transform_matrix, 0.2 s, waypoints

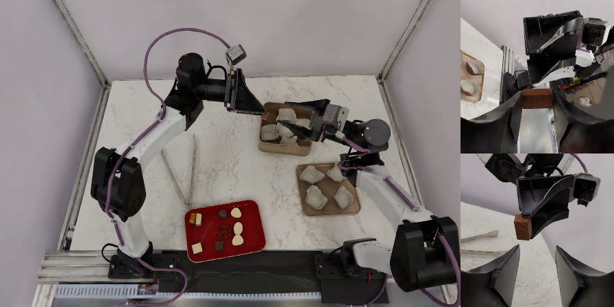R 302 -104 355, 26 94 24, 79 -35 50, 43. L 319 -43 354, -15 -99 2, -52 9 85, 35. Camera -160 11 969, 49 3 -87, 1 -100 -3
right matrix: -0.553 0.792 0.259 0.302 -0.059 -0.347 0.936 -0.104 0.831 0.502 0.239 0.355; gripper: 0.043
left matrix: 0.842 -0.519 -0.151 0.319 -0.119 0.094 -0.988 -0.043 0.527 0.850 0.017 0.354; gripper: 0.035

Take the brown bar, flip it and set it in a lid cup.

right matrix: -0.549 0.789 0.275 0.304 -0.056 -0.363 0.930 -0.105 0.834 0.495 0.243 0.355; gripper: 0.044
left matrix: 0.868 -0.477 -0.137 0.337 -0.052 0.187 -0.981 -0.044 0.494 0.859 0.137 0.357; gripper: 0.029
